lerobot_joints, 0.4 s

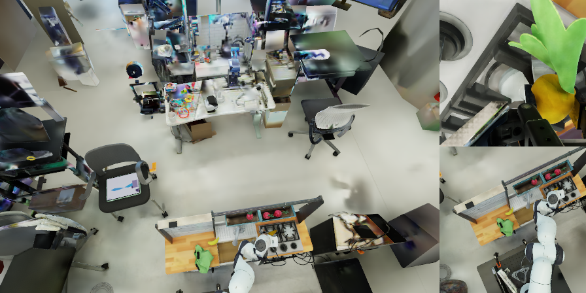R joints -30 84 -14 -55 8 165 20, 644 -529 55, 26 -38 -89, 82 58 -1, 28. Camera 420 -136 1851, 50 -5 -86, -9 -100 0
{"j1.pos": -29.5, "j2.pos": 84.3, "j3.pos": -14.2, "j4.pos": -55.3, "j5.pos": 7.9, "j6.pos": 164.7, "j7.pos": 20.0, "grip.pos": 34}

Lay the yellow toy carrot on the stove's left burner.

{"j1.pos": -30.2, "j2.pos": 87.2, "j3.pos": -15.1, "j4.pos": -49.7, "j5.pos": 7.6, "j6.pos": 162.1, "j7.pos": 22.0, "grip.pos": 58}
